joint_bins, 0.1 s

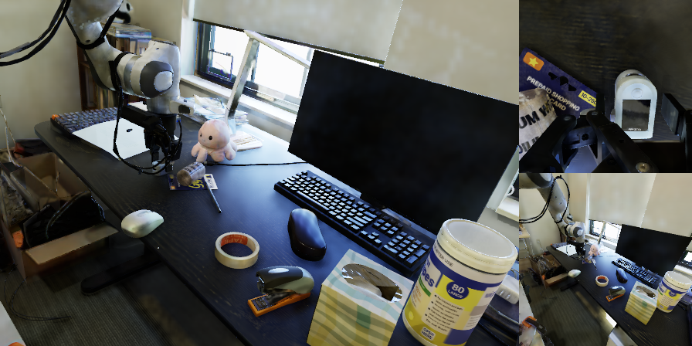R joints 33 48 -8 -94 9 142 18, 611 294 25, 0 -1 -100, -7 100 -1, 57. Camera 59 -482 483, 72 54 -43, 65 -75 15

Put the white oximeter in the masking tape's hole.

128 128 128 128 128 128 128 169
